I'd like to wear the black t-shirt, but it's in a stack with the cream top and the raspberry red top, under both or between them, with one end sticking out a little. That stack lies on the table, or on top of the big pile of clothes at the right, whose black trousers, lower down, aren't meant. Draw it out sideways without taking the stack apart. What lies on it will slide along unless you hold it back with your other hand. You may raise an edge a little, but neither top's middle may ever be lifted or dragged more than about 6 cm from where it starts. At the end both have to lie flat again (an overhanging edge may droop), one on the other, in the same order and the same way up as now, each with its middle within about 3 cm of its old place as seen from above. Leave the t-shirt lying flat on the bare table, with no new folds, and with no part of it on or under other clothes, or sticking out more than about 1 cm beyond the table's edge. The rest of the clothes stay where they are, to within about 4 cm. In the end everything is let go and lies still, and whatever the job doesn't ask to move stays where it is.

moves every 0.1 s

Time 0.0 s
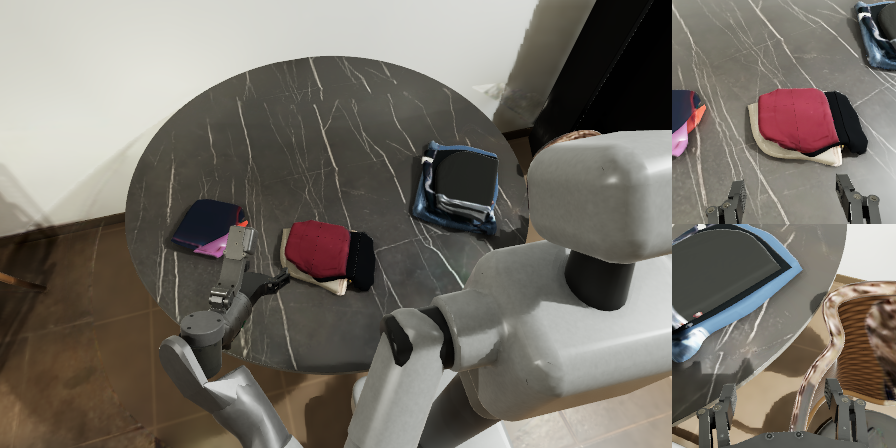C555 R669711426453558566581499558072e683691307 L471683354519558579598496480072e504672243

R485500501497501501500
R470501502494503501500
R465499503495502501500
R465499501495502501495
R464500499494503501495
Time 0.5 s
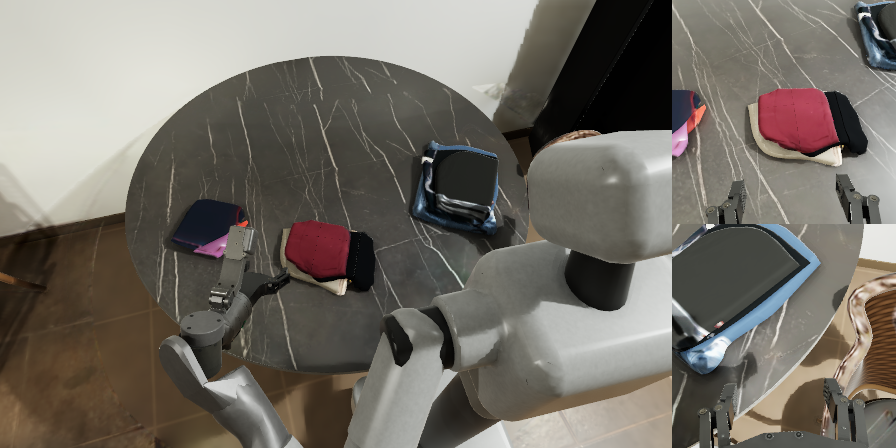C555 R655712427455564563584507553070e681693309 L471683354519558579598496480072e504672243

R461499499494503502500
R474498500497501501500
R474499499497501501500e496504508
R469502497494503501500
R461501495496501503500
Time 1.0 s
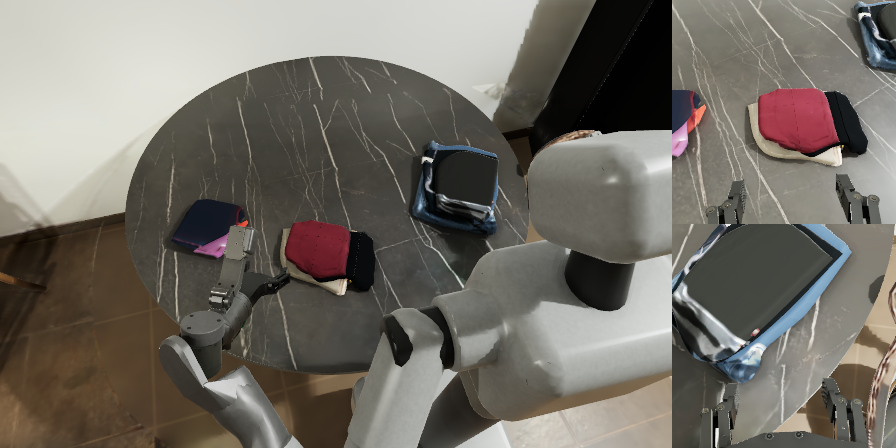C555 R642713425457569558586513548068e677696313 L471683354519558579598496480072e504672243

R476498498497501501500
R488499498496501500500e547469506
R485503495493502498495e548467514
R471506491492503499495e535475521
R462507489491503499500e520486526
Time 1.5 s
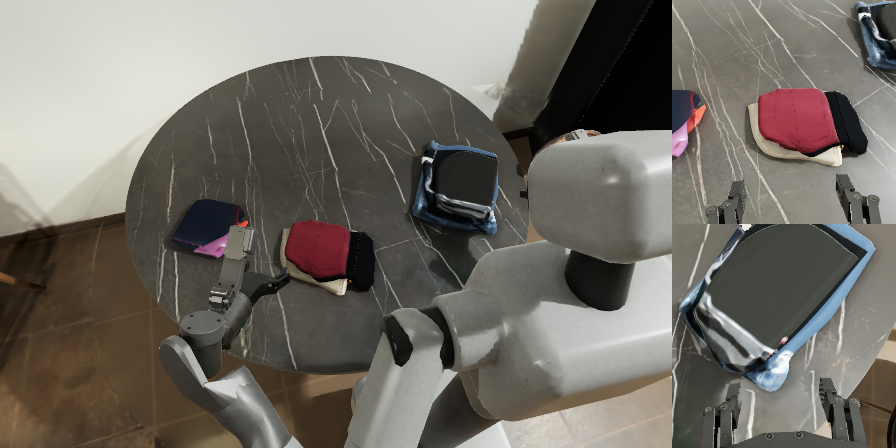C555 R629712424457571556588519544064e688689318 L471683354519558579598496480072e504672243

R470505491493502499500e510493522
R468503492494502500500e498502522
R466502493494502501500
R462501493494502502500
R473498496497501502500e497502519
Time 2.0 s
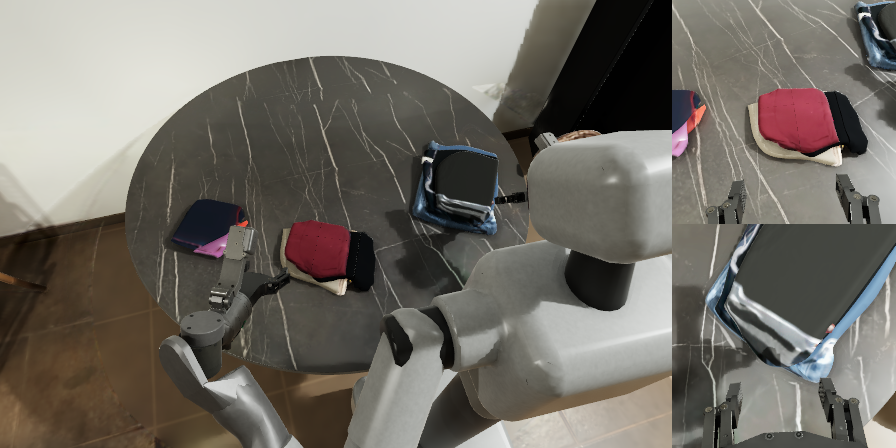C555 R613715420459577549590525536063e684692328 L471683354519558579598496480072e504672243

R473499495496501502495e507493523
R471503492494502500495
R464503491494502501500
R475501495496501501500e500495524
R475502494496501501500e502491526
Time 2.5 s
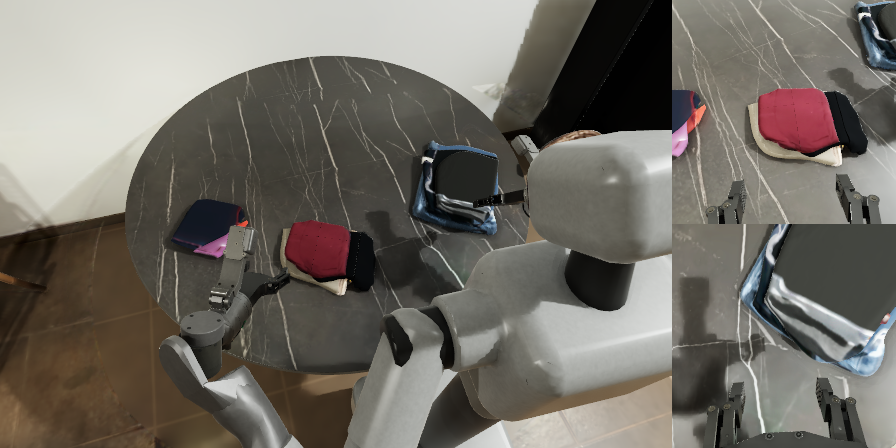C555 R599716416459580543591530530059e683691340 L471683354519558579598496480072e504672243

R472504493495503500500
R464504490493502501500
R474502493496501502500e492497522
R476502494496502501495e499489526
R472505492494503500495
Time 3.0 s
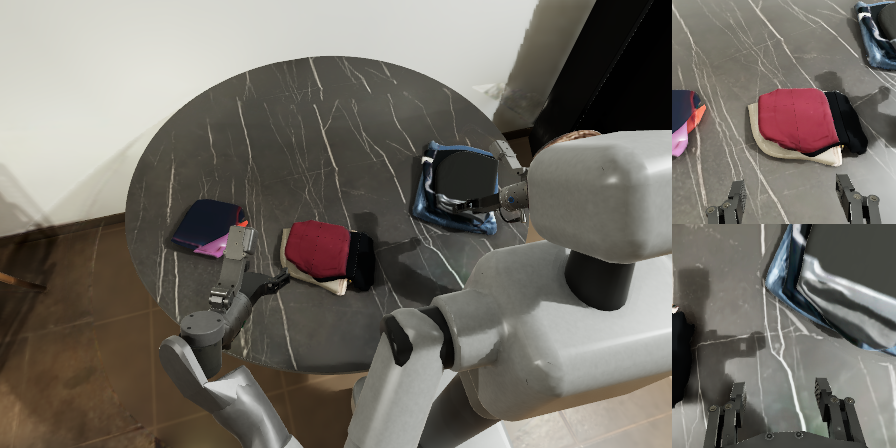C555 R585718412460584537591535521056e679690352 L471683354519558579598496480072e504672243

R465504491494502501500
R478503494497501500500e496485529
R478504494497501500500e492487526
R472506491494503501500
R465506489493503501500
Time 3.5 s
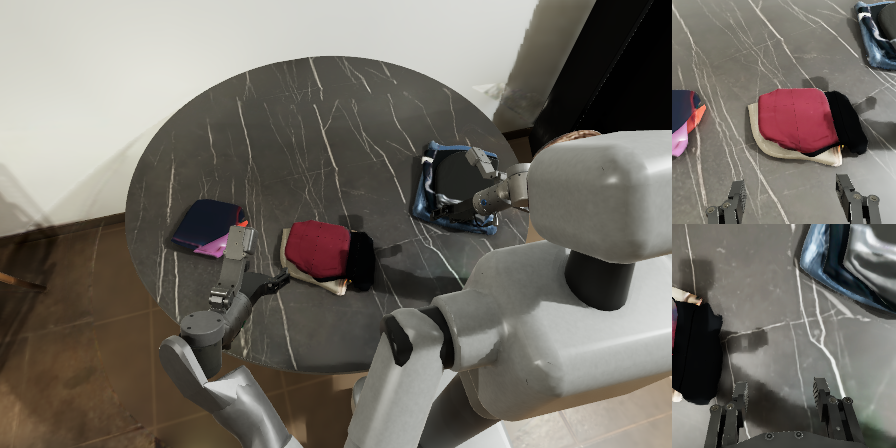C555 R572720408459586531591538514054e673685365 L471683354519558579598496480072e504672243

R477504493496501500500e486489523
R478504495497501500500
R472507492495503501500
R466508487493503502500e472499515
R478506492495502501500e484492515
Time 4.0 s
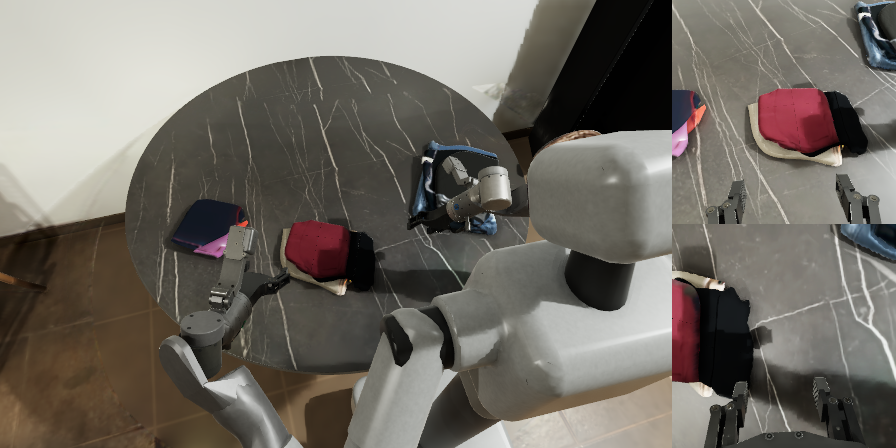C555 R557724402459588523591541505054e661683374 L471683354519558579598496480072e504672243

R478506494496502500493
R472509491495503500493
R466511486493502501500
R479508492495502501500e483495509
R479509493495502501500e485493509
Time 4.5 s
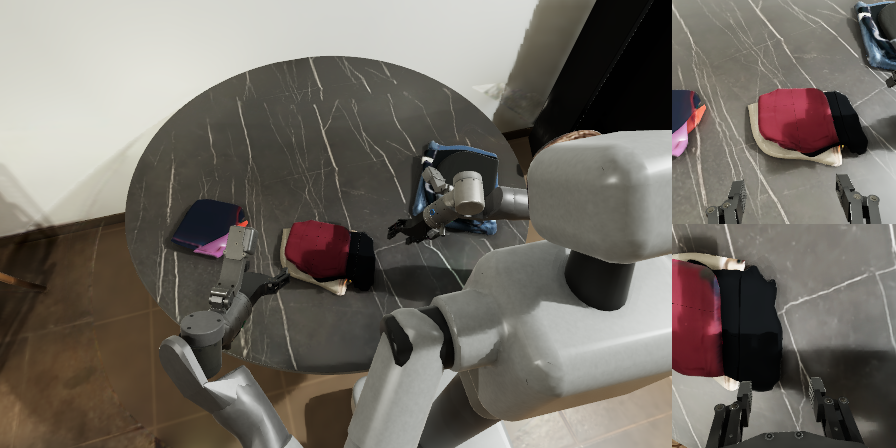C555 R545727397458589516590543497048e651683377 L471683354519558579598496480072e504672243

R475512494495503500500
R473513489494503501500
R479511491495502501500
R485512493496501500500
R487511495497501501500
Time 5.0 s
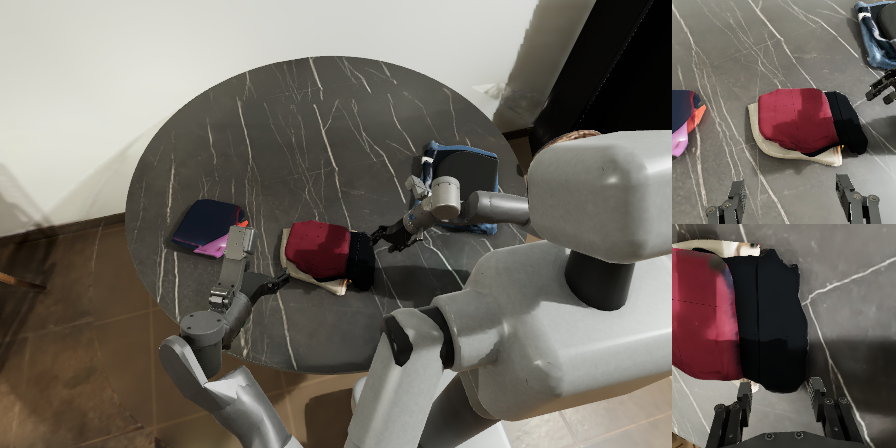C555 R533733394457590511589544490048e641684377 L471683354519558579598496480072e504672243

R489510495497502501500
R492509496497502500500e493498502
R493507497e494497503
R495504500
R495504498499500500500
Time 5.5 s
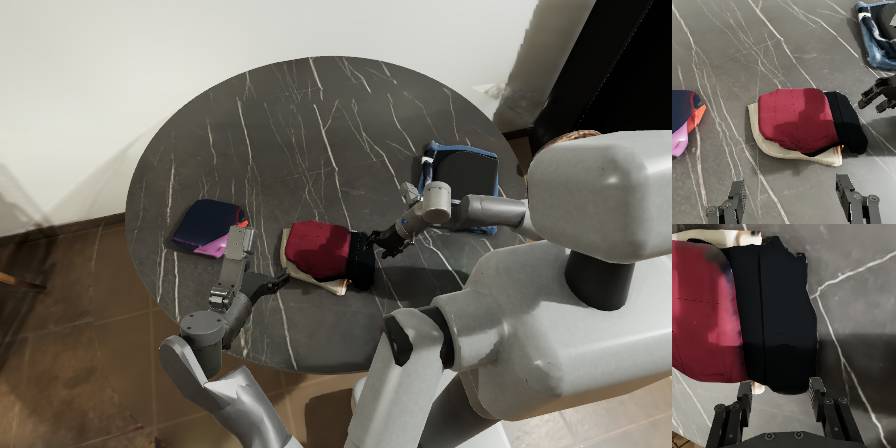C555 R529737393457590509589544487048e637684377 L471683354519558579598496480072e504672243

R495504499
R495504499498501500500
R495504498
R497503498
R499502498
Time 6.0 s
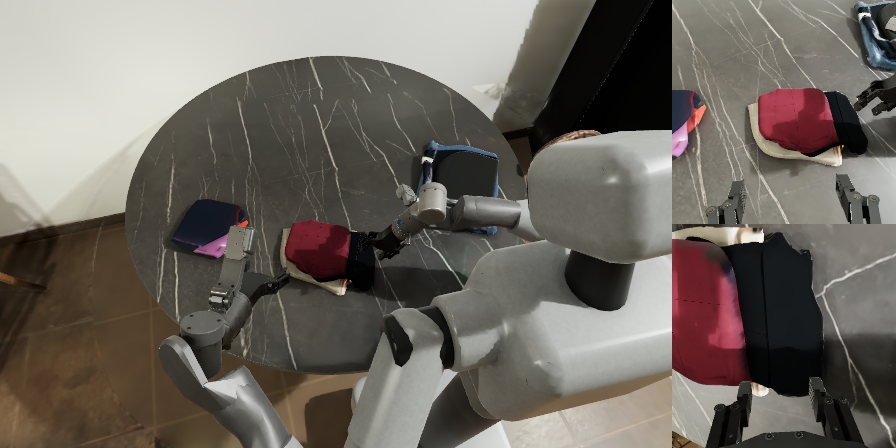C555 R528738392457590507589544485048e636685377 L471683354519558579598496480072e503673244

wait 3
L500501502e499501501
L499504508501500497500e496505505
L497508516503500494500e492510511
L497512524504500492500e489514516
L498517531504500490500e486517521
L500521538503500488500e483518526
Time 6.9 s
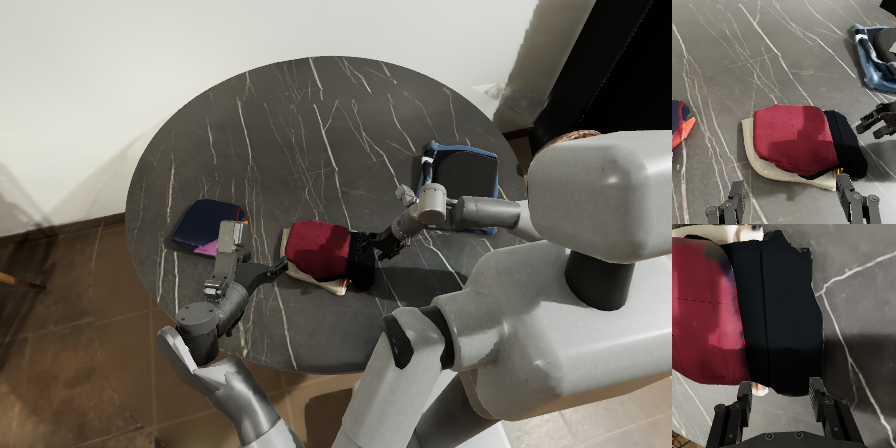C555 R528738392457590507589544485048e636685376 L469689363524552582597486480072e499677249

L503525543502501488500e481518531
L506528546500502489500e479517534
L508532548498503490500e478514537
L510534548496503492500e477510538
L511535545494503494500e478506538
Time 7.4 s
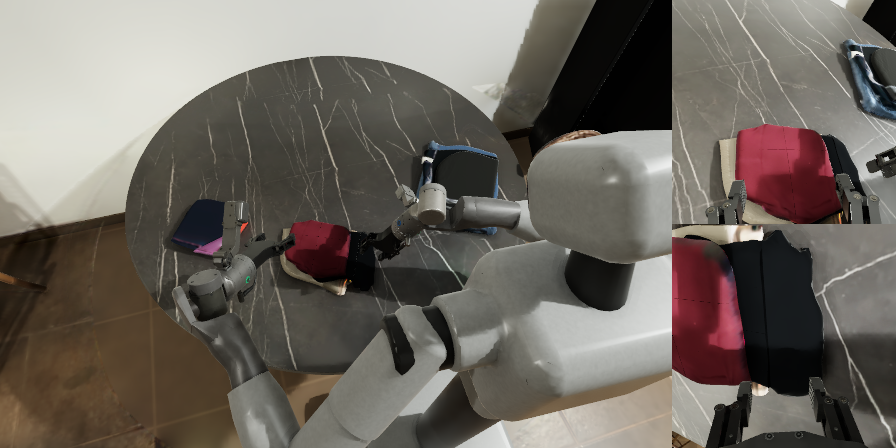C555 R528738392457590507589544485048e636685376 L472705387535548580592468479072e489685267

L510536541492503496500e479503537
L507536536491502499500e481500535
L503534529491501501500e483497531
L500531523491501502500e484494527
L496527517492501503500e486493524
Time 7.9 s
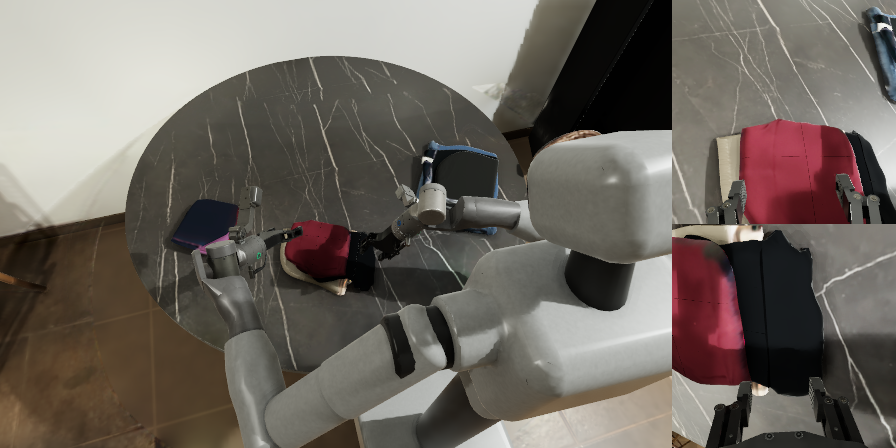C555 R528738392457590507589544485048e636685376 L474725404538561570591463482072e479684284

L494521512493500504500e489494519
L494516508495500503500e492495514
L497509505497500502500e495497508
L498503502e498498504
hold
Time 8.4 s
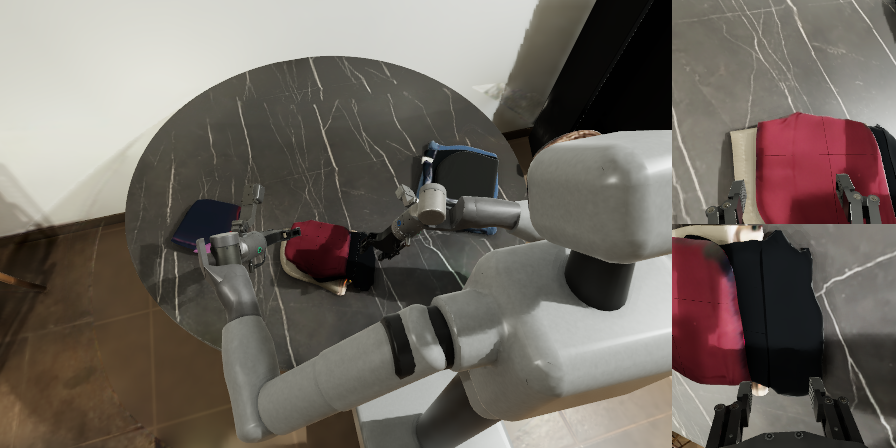C555 R528738392457590507589544485048e636685376 L472730407535567566593466485072e476682289

hold
hold
hold
R502505502 L502503501500500500460
R503511504 L503506502500500500460
R506514505 L504508502500500499460
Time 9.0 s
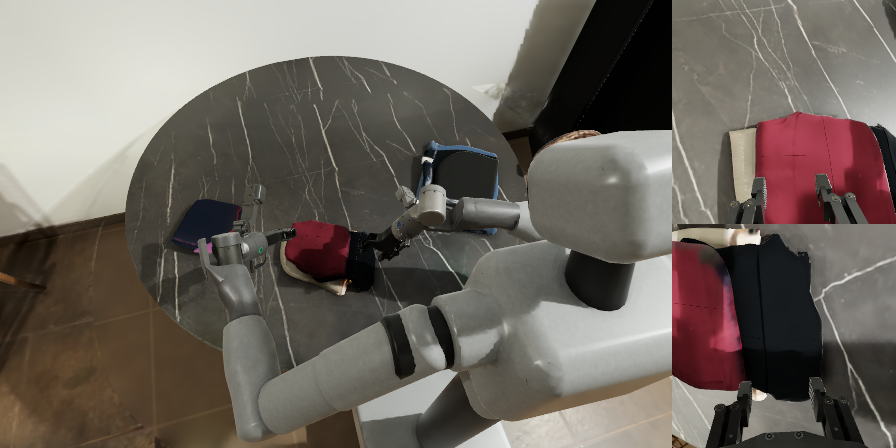C555 R528741393457590507589544485048e636685376 L473732407535567566593466485034e476683290

R506513505 L504507502500500499460
R505513504 L504508502500500500471
R505514503 L504508502500500500489
R505514503 L504509502
R504511502 L502507502
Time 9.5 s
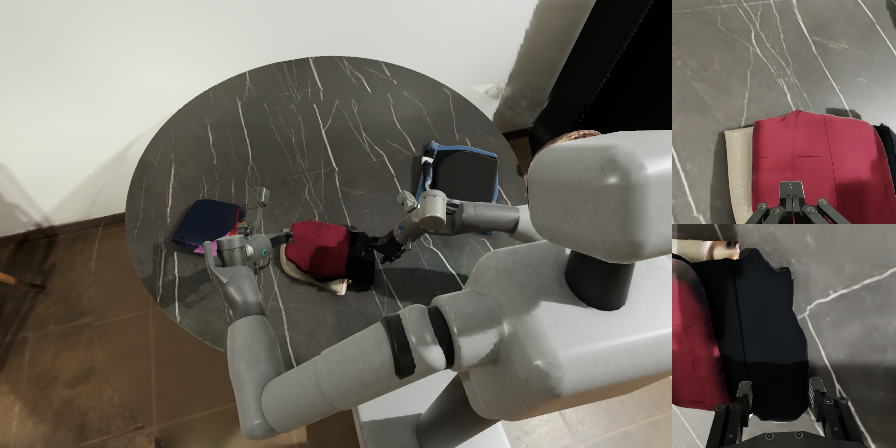C555 R530747395457590507589544485048e638686375 L474736408536567565593465485000e477684291

R503510502e501506493 L503507502
R502510502e501507493 L503508502
R501509500 L503509502
R501506500 L502507501
R501505500 L502506501
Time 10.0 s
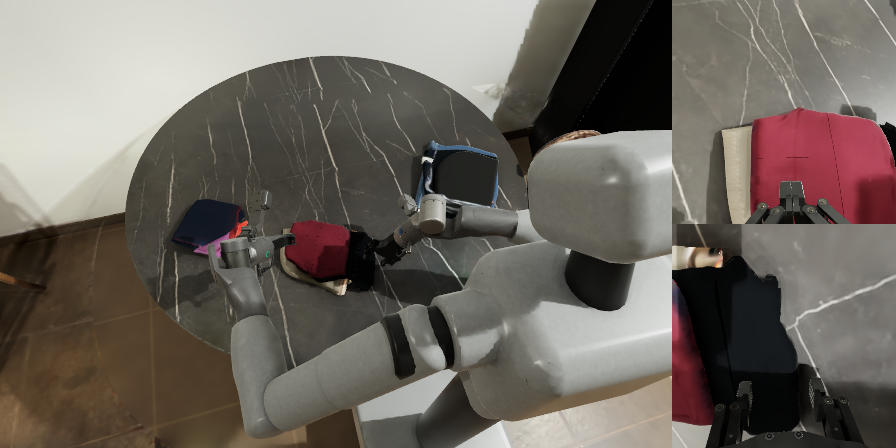C555 R530751395457590508589544485048e638688373 L475739409536567566593465485000e478686291

R500505500 L502507501
R501505500 L502507501
R500505500 L502506501
R500503500 L502504501
R500502500500500500483 L501504501
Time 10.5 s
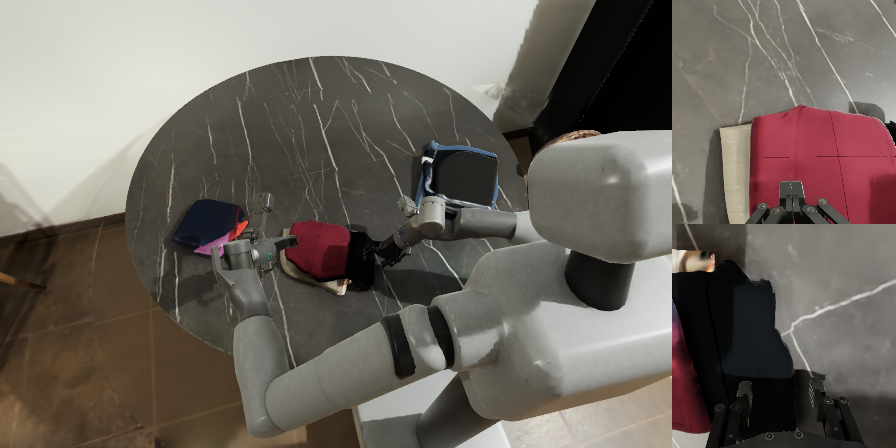C555 R531753396457590508589544485044e638689372 L476742409536567565593465485000e479686292

R500501500500500500483 L501504501
R501502499500500500490 L501505501
L501504501
R500501499 L501504500
R500501501 L501503500
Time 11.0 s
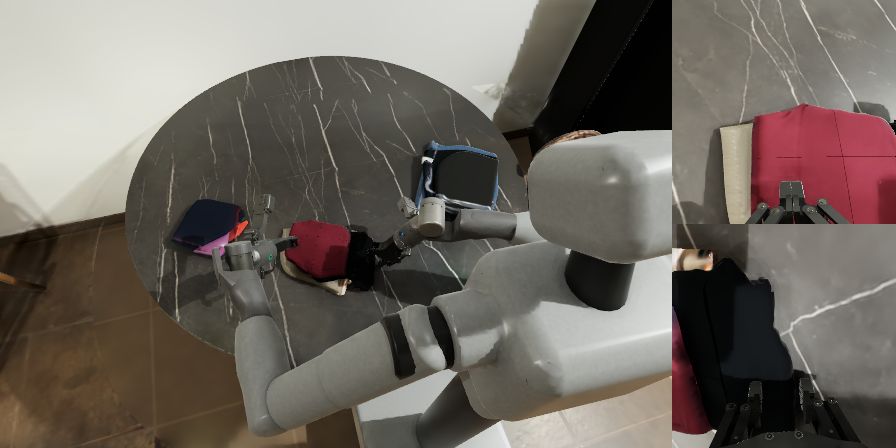C555 R531754395457590508589544485031e638689372 L476743409536567566593466485000e480687292

R500502501500500500484 L501504500
R500503500500500500484 L501504500
R500503499500499500490 L501504500
R500502499 L501503501
R500502500 L501503501
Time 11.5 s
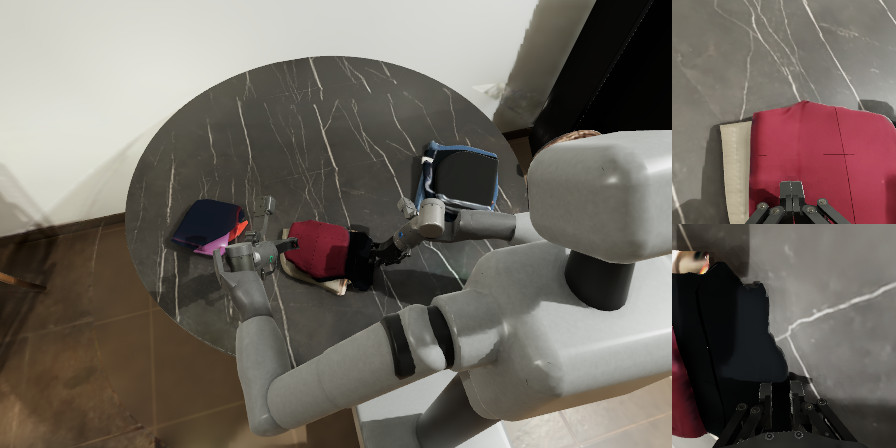C555 R531755396457590508589544485015e638689372 L476745409535567566593466485000e480687293

R500503500500500500484e499504496 L501503501
R501503500500500500484e499504495 L501504500
R502503499499500500490 L501504500
R502503499499500499490 L501503500
R502503500500500499490 L501502500
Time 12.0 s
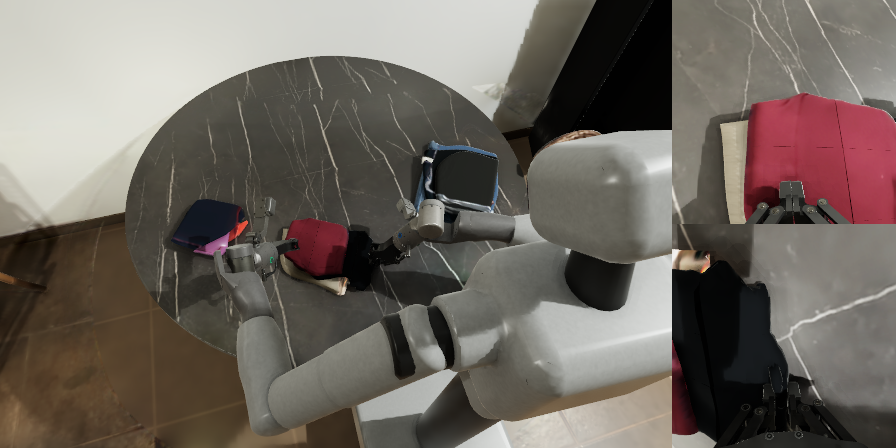C555 R530756396456590508588544485010e637690371 L477746409535567566593466485000e480688293

R502502500
R502502500
R502502500
R502502500
R502502500
R502502500
R501502500
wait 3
R501500500 L500503500
R502500500 L500507500
R505499499 L500507500
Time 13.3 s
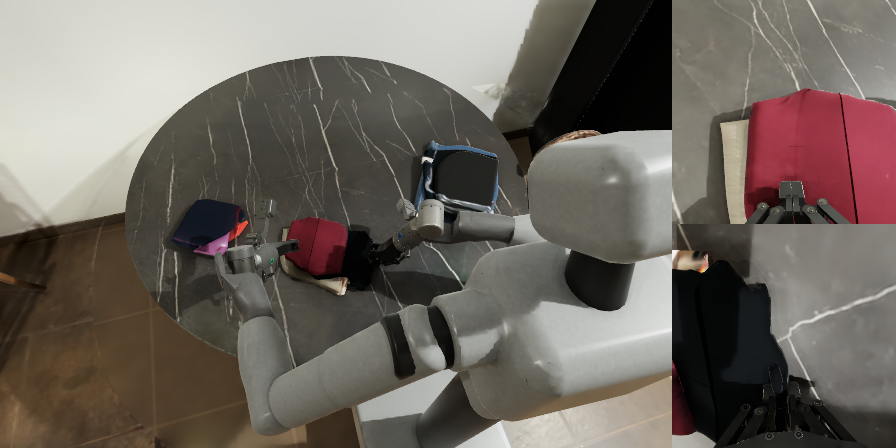C555 R530756395457590508589544485010e637690371 L477748410536566566593466485000e481688293

R507497499 L500506500
R508497498 L500505499
R507497498 L500504498
R506497499 L500504498
R505497499 L500504498
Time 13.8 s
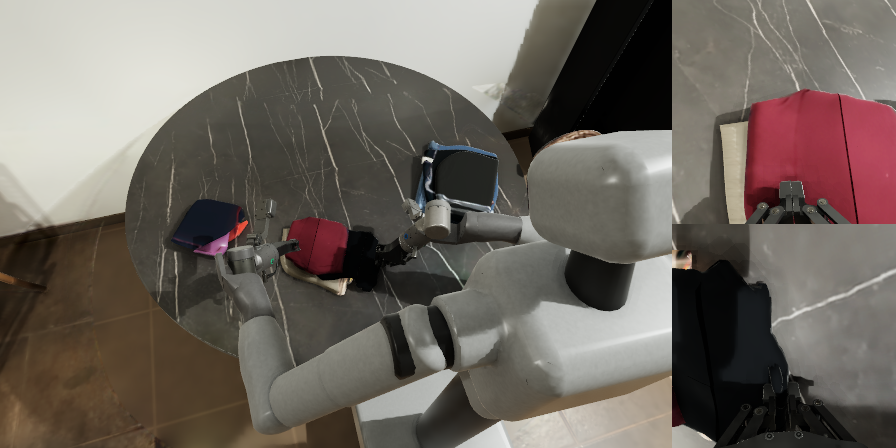C555 R535756395457590508589543486010e641690371 L477748410536566566593466484000e481688294

R504497499 L500504498
R504497499 L500504498
R503496499 L499503499
R503496499 L499503499
R502496499 L500503499
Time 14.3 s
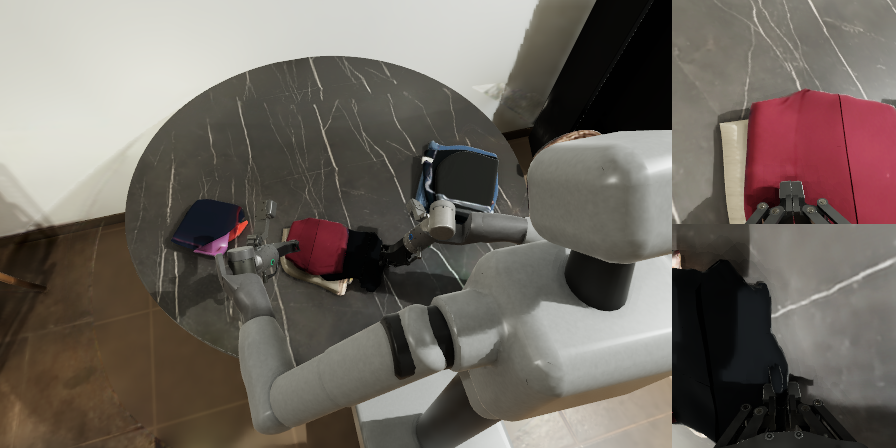C555 R537755394458590508589543486010e643690370 L477749410536566566593465484000e481688294

R501497500 L500502499
R500496500
R501496500
R501496499
R501497499
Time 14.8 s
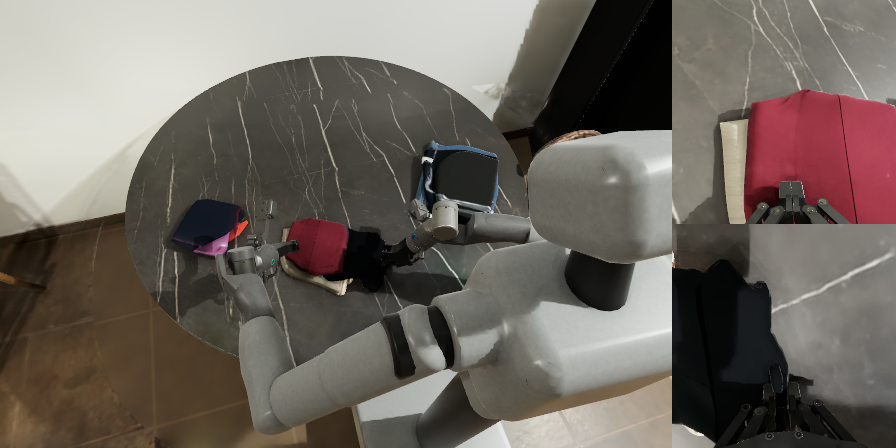C555 R539755394458590508589543486010e645691370 L477749410536566566593465484000e481688294

R501497499
R501496500 L500501500
R500496500
R500496500 L500501500
R501496499
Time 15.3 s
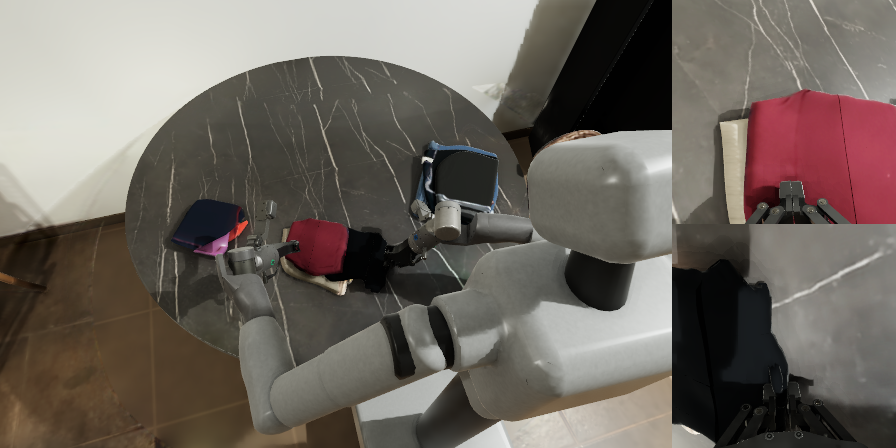C555 R540755394458590508589543486010e647691370 L477750410536566566593465484000e481689294

R501497499
R499497500
R498496500
R498496500
R498496500
R498496500
R498497500
R498498500
R498498500
R498498500
R499499500
R499499500
hold
R503499500 L500503500
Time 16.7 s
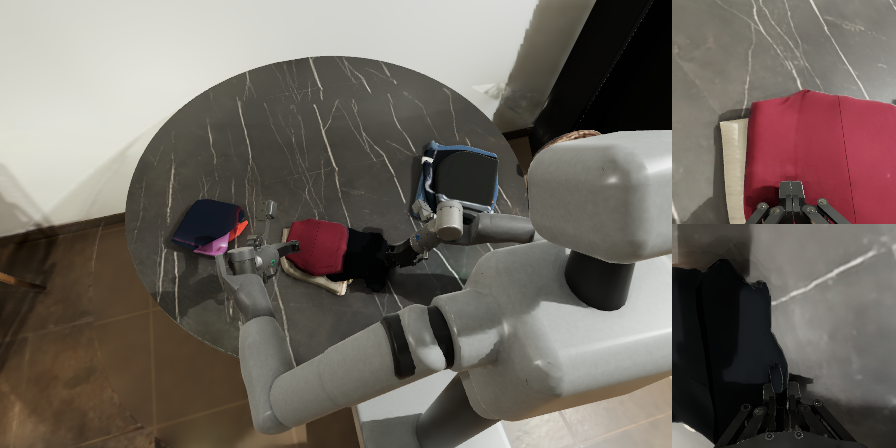C555 R541755394457590508589543485010e648691370 L477750410536566566593465484000e481689294

R506499499 L500505500
R511501498 L500505500
R515502498 L500503499
R517503498 L500503499
R516502497 L500503499
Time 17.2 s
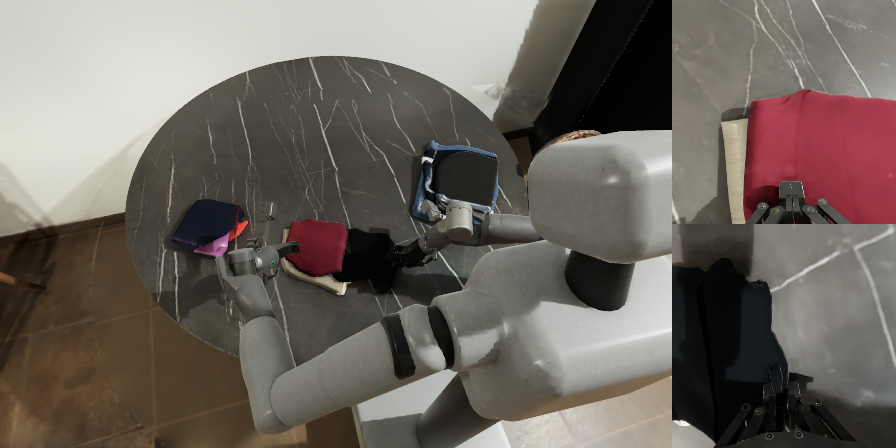C555 R547755393457590508589544485010e653690369 L477751410536566566593466484000e481689294

R514501497 L500503499
R514501497
R515501497
R516501497
R515501497
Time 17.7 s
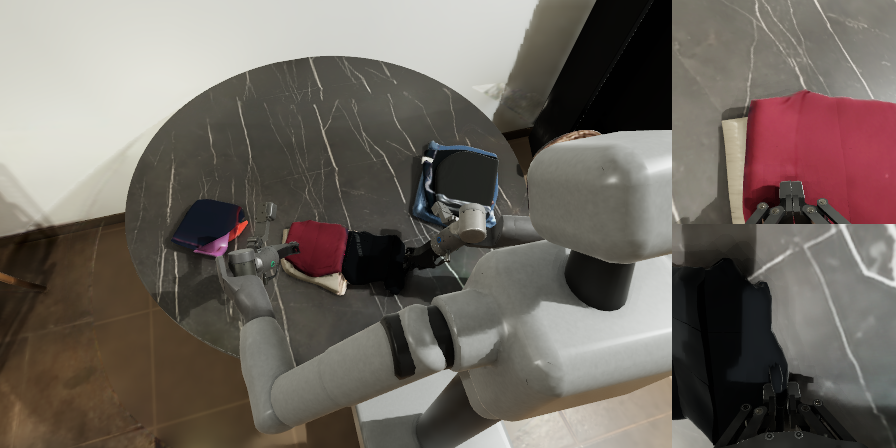C555 R554755392457590508589544485010e661690367 L477751410536566566593466485000e481689294

R515501497e513501492
R515501497e513501491
R515501497
R514501498
R514501498
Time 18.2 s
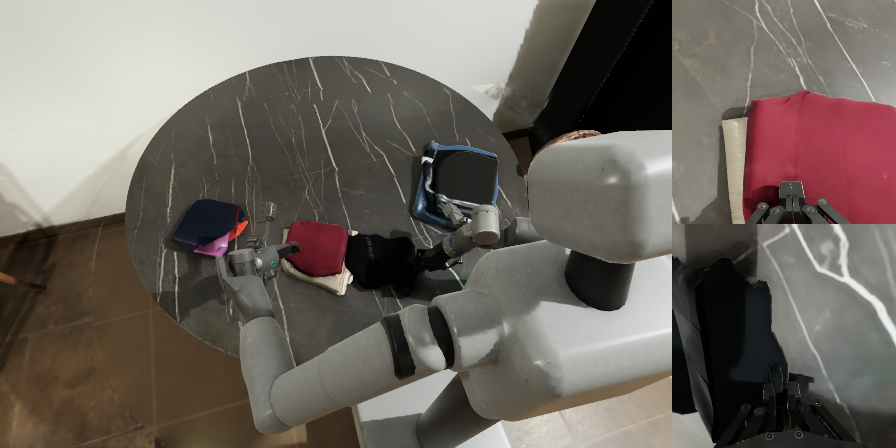C555 R561755390457590508589544485010e667689364 L477751410536566566593466485000e481689294

R514501498
R515502497
R515501497
R515501497
R513501497
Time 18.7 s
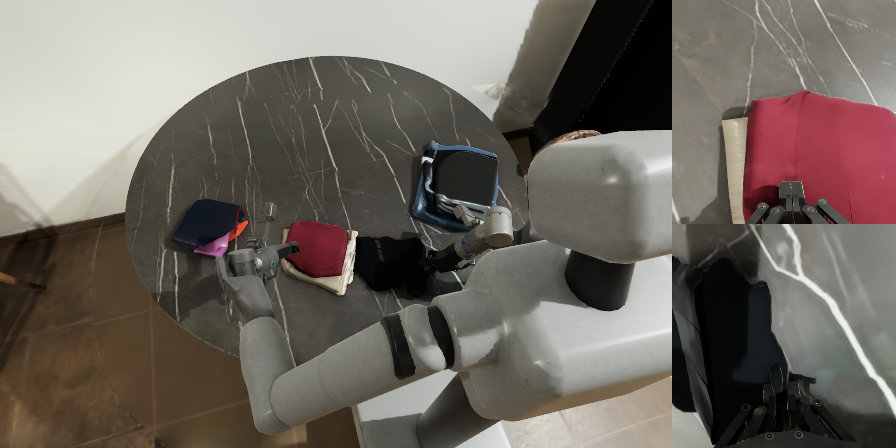C555 R568755389457590508589544485010e674687362 L477751410536566566593466485000e481689294

R512501497
R511501498
R507501499e505501493
R506501498e504502493
R507501498
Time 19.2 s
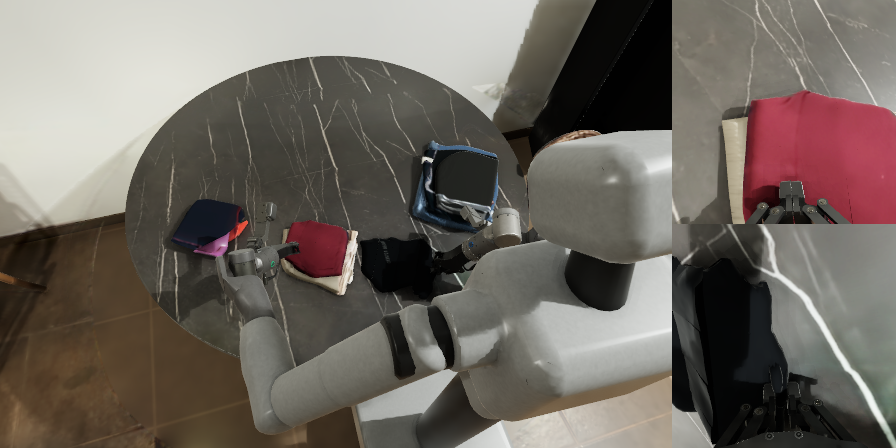C555 R572755389457590508589544485010e677686360 L477751410536566566593466485000e481689294

R508501498
R508501499
R507501499
R506501499
R505501499
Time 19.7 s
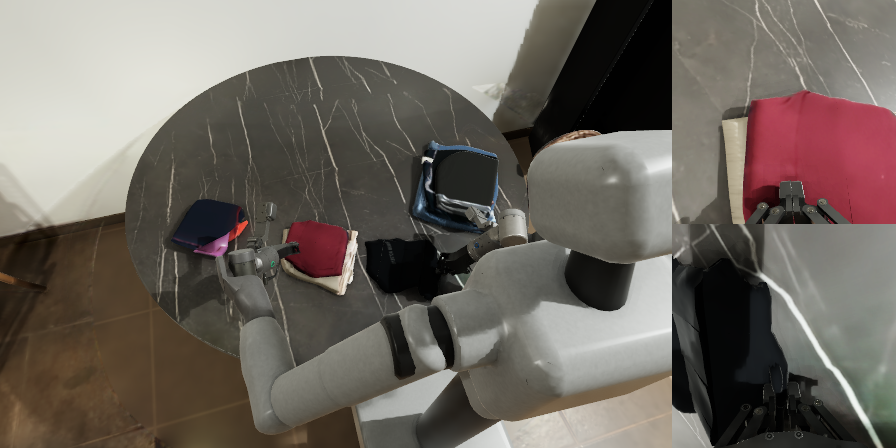C555 R575755388457590508589544485010e680685359 L477751410536566566593466485000e481689294

R505501499
R505501499
R505501499
R504501499e502502494
R504501499e502503494
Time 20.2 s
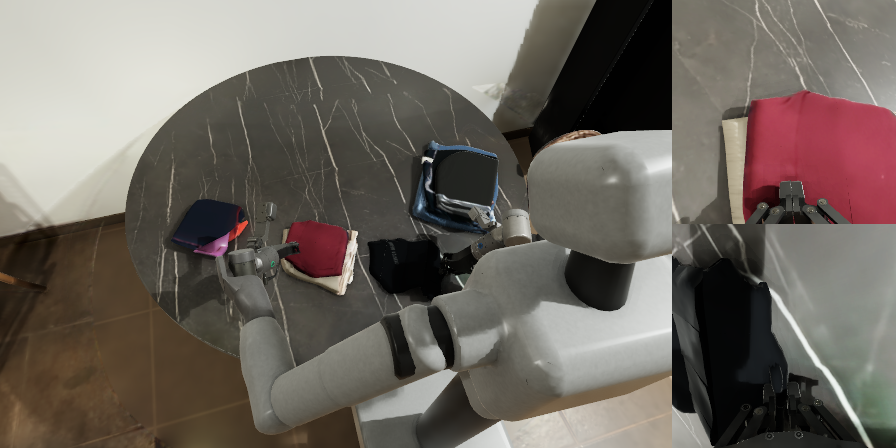C555 R577755388457590508589544485010e682685357 L477751410536566566593466485000e481689294

R504501499
R503501499
R503501499
R504501499
R504501500
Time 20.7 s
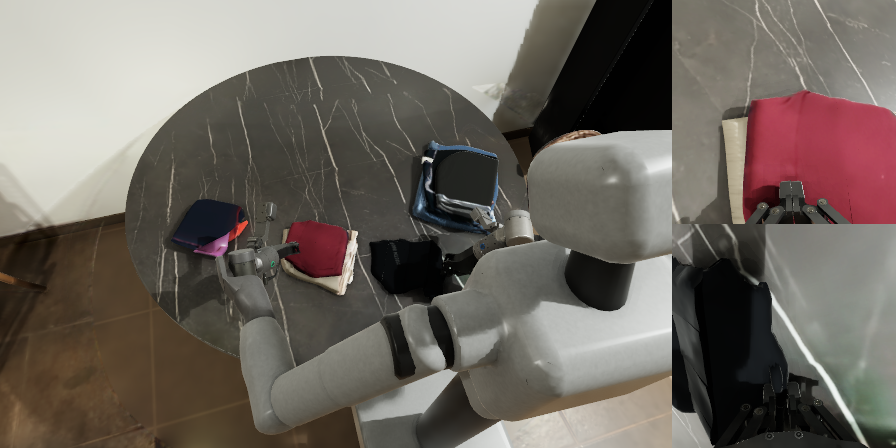C555 R578755387457590508589544485010e683684356 L477751410536566566593466485000e481689294

R504501500
R504501499
R504502499
R503502500
R503501500
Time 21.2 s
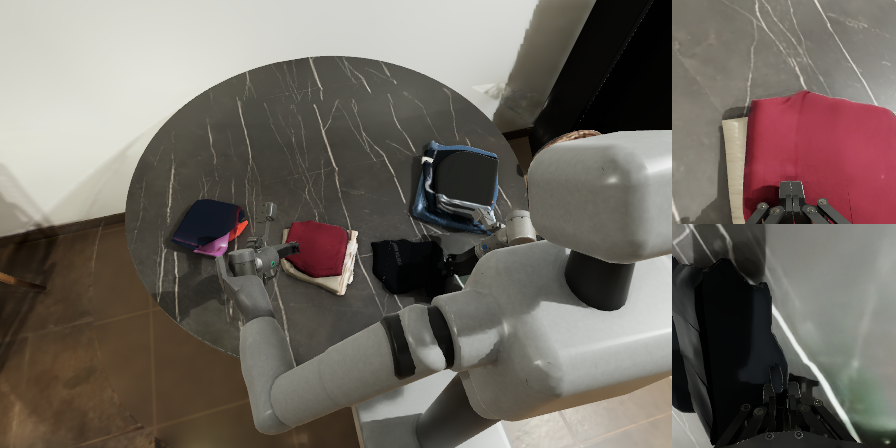C555 R579755387457590508589544485010e684684356 L477751410536566566593466485000e481689294

R502501500
hold
hold
hold
R503502499498500493491 L501500500
R504502499497500486491 L501499500
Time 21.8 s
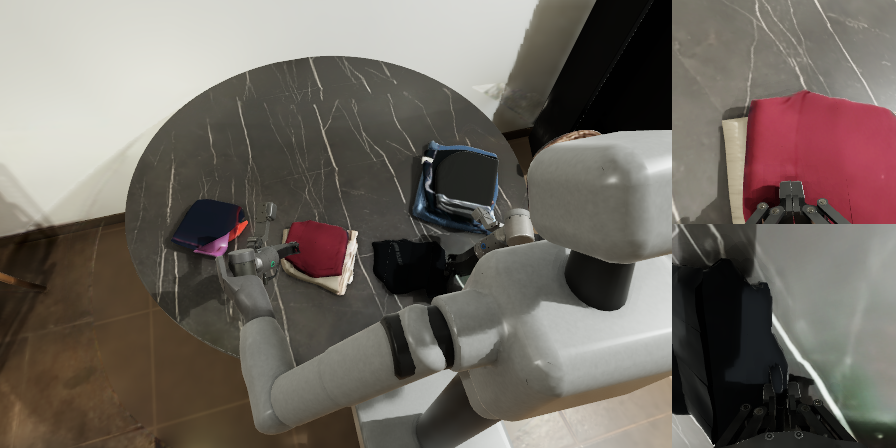C555 R581755387463593506592537485010e682685358 L477751410536566566593466485000e481689294

R502502501497500484491 L501496500
R501502501498500484491 L501494500
R500500501499500491514 L501490500
R500498501500500498512e498491513 L500487501
R502495500500500500527e504487513 L500483502502501500514
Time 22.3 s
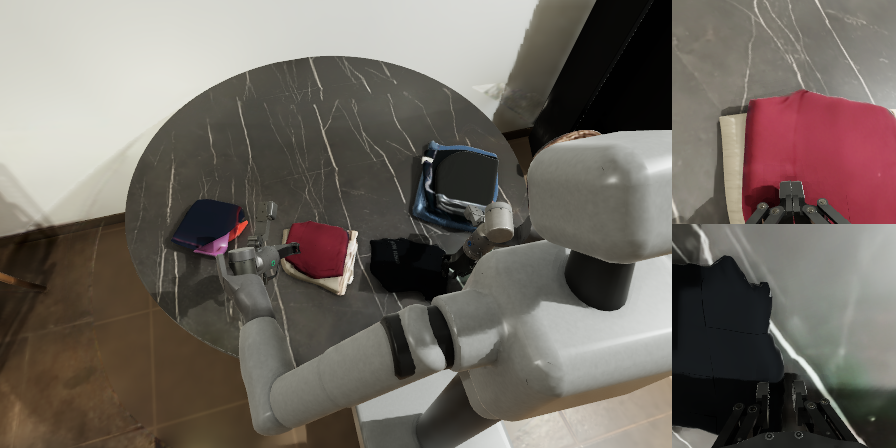C555 R581755386479598503596521484024e673686364 L477750409535568565593466485001e481688293

R503492502501500499520 L500479504502501500514
R501493501500500500511 L500481504502500500511
R501491500500500502513 L499482505502500500525
R502487501501500504511e513488504 L500482504502500500523
R501484500501500506507e515486503 L500479505502500500514
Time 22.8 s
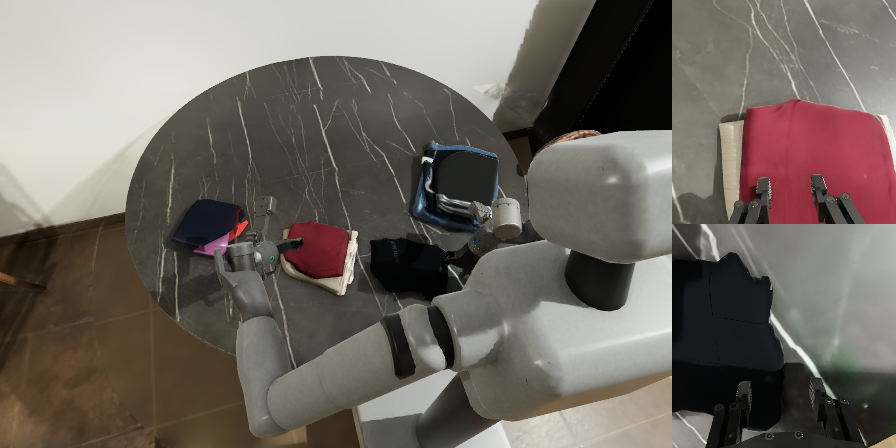C555 R582751386476597504596525484049e677682366 L477744409535568565593466486034e480687292

R503484502502500505500 L500480504
R502487500501500504500 L500482504
R501487500500500503500 L500483504502501500515
R500486500500500503500 L500483504502501499515
R500485501501500503500 L500482504503500499509
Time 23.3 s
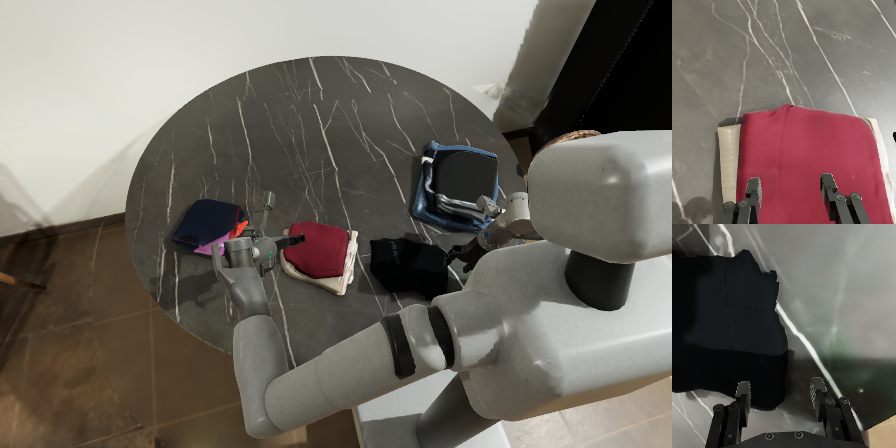C555 R583744386470595505594530484050e682678366 L477739409535568565593466485049e479686291

R500485500501500503500 L500482505
R500484500501500503500 L501483504
R500484501501500503500 L501483504
R500484502501500503500 L500483504
R500490502 L500487504
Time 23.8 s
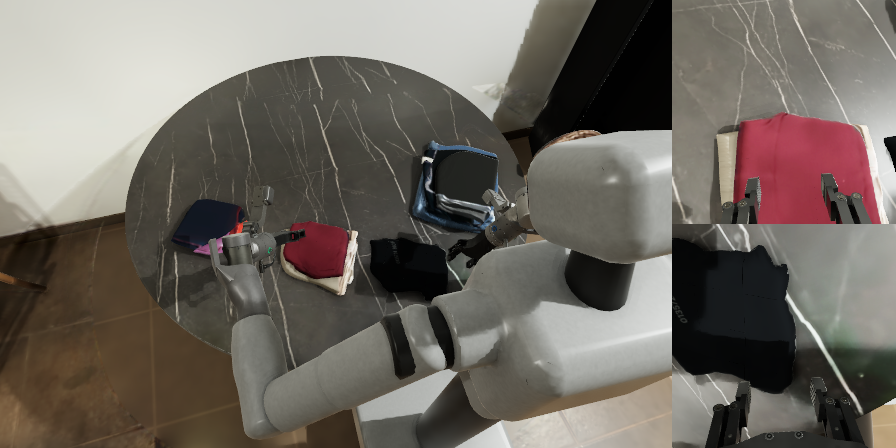C555 R584737386466594506592535484050e685675365 L477735409535567565593466485049e478685291

R499495501 L500490504
R499498500 L501491503e496495500
L501491504
L500496502
L501498501
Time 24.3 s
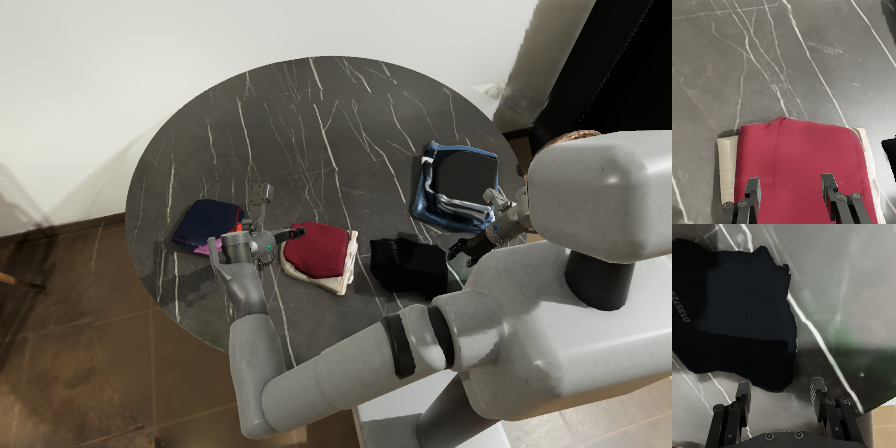C555 R584736386465594506592535485050e685675365 L477733409535567566593466485049e477684291

L501498501
L501498501
hold
hold
hold
